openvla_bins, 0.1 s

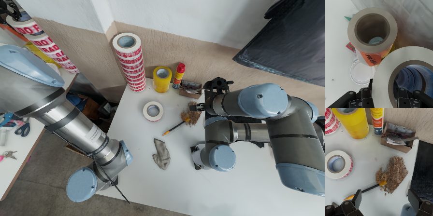R 191 -4 537, -12 5 99, 99 -11 12, 87. L -741 -422 531, -30 13 95, 72 -62 31, 38. Camera 751, 7 -38 -92

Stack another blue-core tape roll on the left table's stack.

128 128 128 128 128 128 254 128 128 128 128 128 128 1
